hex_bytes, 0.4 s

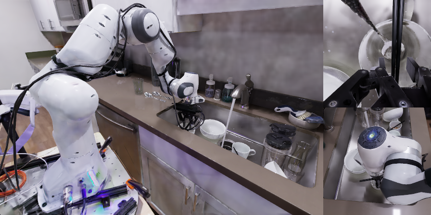R 153 573 838, -3 100 -5, -86 0 50, 38. Camera 467, -1 46 89, 100 2 0

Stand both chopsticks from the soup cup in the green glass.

7ED7FF8067FF7F78139AD
